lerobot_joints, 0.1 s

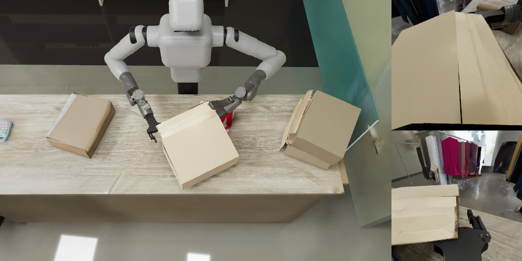R joints -12 40 -16 -122 35 10 -5, 464 -125 182, 88 47 -8, 47 -88 0, 45. L joints -6 62 17 -126 -47 39 -29, 375 100 146, 39 -74 -55, -88 -47 0, 3. Camera 1143 53 1573, -46 0 -89, 0 100 0
{"right_j1.pos": -11.9, "right_j2.pos": 40.3, "right_j3.pos": -16.2, "right_j4.pos": -122.2, "right_j5.pos": 34.5, "right_j6.pos": 10.4, "right_j7.pos": -4.9, "right_grip.pos": 62, "left_j1.pos": -5.7, "left_j2.pos": 61.8, "left_j3.pos": 16.8, "left_j4.pos": -126.2, "left_j5.pos": -46.8, "left_j6.pos": 39.3, "left_j7.pos": -28.8, "left_grip.pos": 4}

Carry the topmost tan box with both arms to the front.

{"right_j1.pos": -6.5, "right_j2.pos": 35.7, "right_j3.pos": -19.8, "right_j4.pos": -115.2, "right_j5.pos": 31.2, "right_j6.pos": 4.7, "right_j7.pos": -3.1, "right_grip.pos": 62, "left_j1.pos": -5.7, "left_j2.pos": 61.8, "left_j3.pos": 16.8, "left_j4.pos": -126.2, "left_j5.pos": -46.8, "left_j6.pos": 39.3, "left_j7.pos": -28.8, "left_grip.pos": 0}
